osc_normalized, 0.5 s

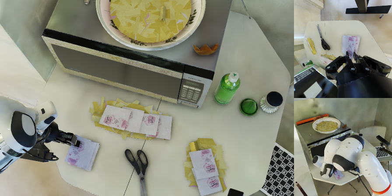R 495 138 63, 8 -50 -86, -14 85 -50, 24. Camera 372 -212 1218, 31 14 -94, 38 -92 -2

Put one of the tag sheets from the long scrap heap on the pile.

[-0.009, 0.064, -0.120, 0.003, -0.003, 0.004, 0.18]
